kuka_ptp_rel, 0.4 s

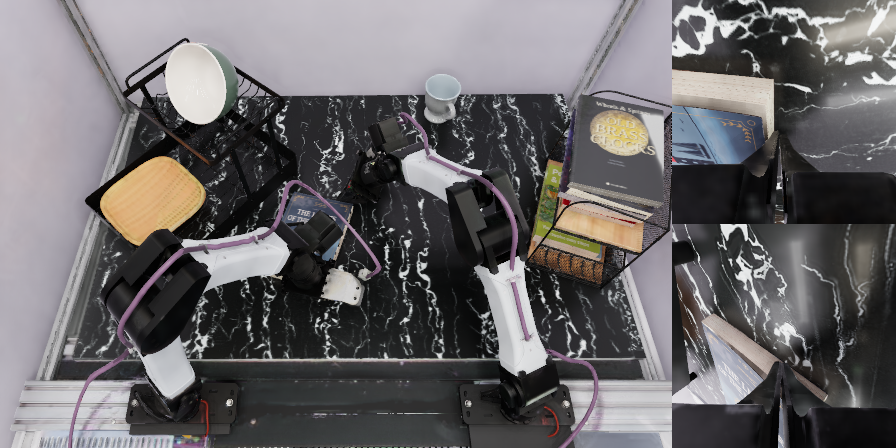R joints 25 138 102 -22 -25 48, 452 13 22, 26 59 -76, -17 -75 -64, 0. L joints -46 100 56 -35 5 60, 235 93 18, 8 -20 -98, -95 27 -14, 0. Camera -172 10 975, 50 1 -86, 1 -100 -1

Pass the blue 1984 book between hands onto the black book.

R: PTP_REL {A1 -1.00, A2 -1.38, A3 -1.89, A4 -1.55, A5 -0.63, A6 -1.66}
L: PTP_REL {A1 -3.43, A2 1.27, A3 1.53, A4 0.45, A5 -0.61, A6 -5.07}
